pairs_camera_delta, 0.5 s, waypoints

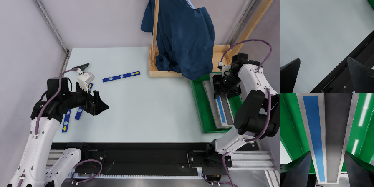R 426 14 842, 3 35 94, 100 -1 -3, 64. L -179 39 717, 66 -18 73, 74 31 -59, 88. Camera 858, -2 -51 -86

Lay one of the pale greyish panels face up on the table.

R: position x=-184 y=+55 z=-25 rotation rx=-1.5 ry=+17.8 rz=+31.8 grip=-42 | L: position x=-3 y=+31 z=+60 rotation rx=-4.7 ry=-12.8 rz=+35.9
